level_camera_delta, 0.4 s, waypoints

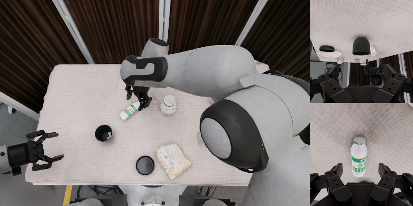R -91 810 364, -33 88 -33, 69 -1 -72, 70. L -368 743 153, 80 47 37, -41 0 91, 85. Camera 879, 1 91 41, 100 -1 0

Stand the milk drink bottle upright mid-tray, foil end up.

R478546485500503500501 L500500500500500500501
